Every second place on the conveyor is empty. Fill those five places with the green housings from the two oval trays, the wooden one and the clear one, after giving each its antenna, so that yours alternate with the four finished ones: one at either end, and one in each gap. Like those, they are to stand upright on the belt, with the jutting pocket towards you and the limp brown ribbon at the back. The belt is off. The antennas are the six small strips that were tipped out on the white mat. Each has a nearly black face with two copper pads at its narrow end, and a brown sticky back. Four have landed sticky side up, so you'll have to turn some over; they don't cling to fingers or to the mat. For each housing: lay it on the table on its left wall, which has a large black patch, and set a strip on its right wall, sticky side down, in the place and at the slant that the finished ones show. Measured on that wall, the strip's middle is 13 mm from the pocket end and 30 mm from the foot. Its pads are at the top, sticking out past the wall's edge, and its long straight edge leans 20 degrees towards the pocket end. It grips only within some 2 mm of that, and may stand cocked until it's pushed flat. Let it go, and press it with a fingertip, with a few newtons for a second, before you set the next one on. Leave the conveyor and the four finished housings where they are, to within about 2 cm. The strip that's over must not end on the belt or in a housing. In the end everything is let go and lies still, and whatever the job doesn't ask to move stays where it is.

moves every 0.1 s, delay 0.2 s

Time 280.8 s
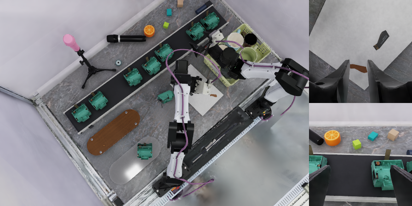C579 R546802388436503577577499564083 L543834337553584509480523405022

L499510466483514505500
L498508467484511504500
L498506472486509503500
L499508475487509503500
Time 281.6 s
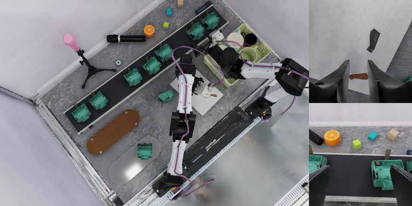C579 R546802388436503577577499564083 L544841336543589487454509412022

L499498476489501499500
L500498477490500499500
L500498477490500499500
L500498479490499499500
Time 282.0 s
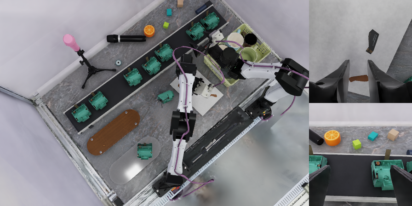C579 R546802388436503577577499564083 L544842335542590485452508413022

L500498481491499499500
L501498485493499499500
L501499490495499499500
L502499494497499499500
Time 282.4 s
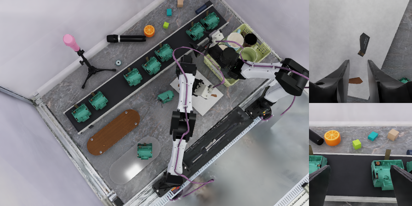C579 R546802388436503577577499564083 L543841331541589480451503413022

L501499497
hold
hold
hold
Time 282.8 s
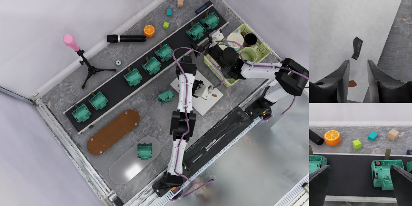C579 R546802388436503577577499564083 L544841329542588477452500413022

hold
L501505502
L502510502
L502513502
L503514503
L503513505
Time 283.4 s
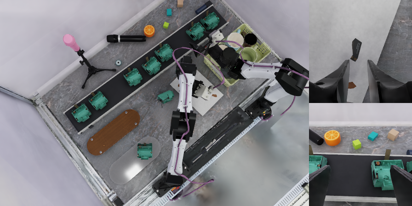C579 R546802388436503577577499564083 L544842328542587476452499412022

L503513506
L503513506
L503512506
L503509506
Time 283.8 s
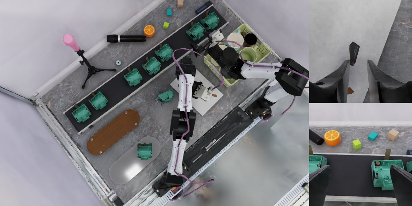C579 R546802388436503577577499564083 L544845328542587475452499412022

L503507506
L503506506
L503506505
L503506505
